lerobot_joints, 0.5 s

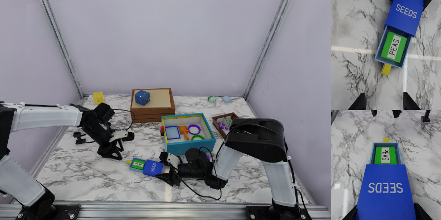R joints 63 121 33 65 -12 -4, 176 13 18, 23 90 -38, 97 -25 0, 60. L joints -28 91 53 -43 30 52, 221 187 71, -9 -51 -86, -98 -9 15, 46. Camera -180 1 658, 76 -1 -64, 0 -100 1
{"right_j1.pos": 62.8, "right_j2.pos": 121.4, "right_j3.pos": 33.4, "right_j4.pos": 65.2, "right_j5.pos": -12.0, "right_j6.pos": -4.2, "right_grip.pos": 63, "left_j1.pos": -27.7, "left_j2.pos": 90.7, "left_j3.pos": 53.5, "left_j4.pos": -42.6, "left_j5.pos": 29.6, "left_j6.pos": 52.0, "left_grip.pos": 49}

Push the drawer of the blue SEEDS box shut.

{"right_j1.pos": 62.8, "right_j2.pos": 121.4, "right_j3.pos": 33.4, "right_j4.pos": 65.2, "right_j5.pos": -12.0, "right_j6.pos": -4.3, "right_grip.pos": 50, "left_j1.pos": -22.3, "left_j2.pos": 94.6, "left_j3.pos": 51.2, "left_j4.pos": -39.8, "left_j5.pos": 40.0, "left_j6.pos": 76.5, "left_grip.pos": 48}
